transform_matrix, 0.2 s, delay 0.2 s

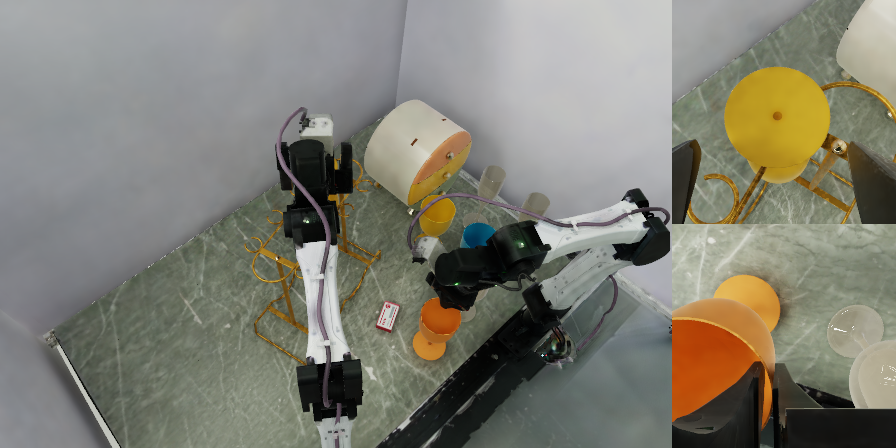R 145 -109 182, 45 19 -87, 36 -93 -1, 4. L 468 -39 376, 70 -63 -34, -67 -75 2, 86. Camera -65 369 1153, 43 -37 -82, -65 -76 0
right matrix: 0.815 0.361 0.454 0.145 0.308 -0.933 0.188 -0.109 0.492 -0.014 -0.871 0.182; gripper: 0.004
left matrix: 0.265 -0.666 0.697 0.468 -0.207 -0.745 -0.634 -0.039 0.942 0.023 -0.335 0.376; gripper: 0.086

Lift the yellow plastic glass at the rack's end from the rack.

right matrix: 0.818 0.361 0.448 0.145 0.296 -0.932 0.210 -0.107 0.493 -0.039 -0.869 0.165; gripper: 0.000
left matrix: 0.253 -0.666 0.701 0.483 -0.215 -0.745 -0.631 -0.055 0.943 0.009 -0.332 0.357; gripper: 0.087
